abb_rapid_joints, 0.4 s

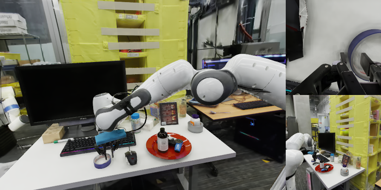R joints 30 64 5 -57 -3 122 44, 658 418 23, 0 0 -100, 18 98 0, 32. Camera 17 614 521, 80 -54 -26, -58 -82 -6
MoveAbsJ [29.7,64.3,4.5,-57.2,-3.4,122.3,43.6], vmax, fine, tool0;
g_MoveTo 31.8;

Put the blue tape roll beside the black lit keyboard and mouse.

MoveAbsJ [30.3,64.3,4.0,-57.0,-3.2,122.0,43.8], vmax, fine, tool0;
g_MoveTo 32.1;
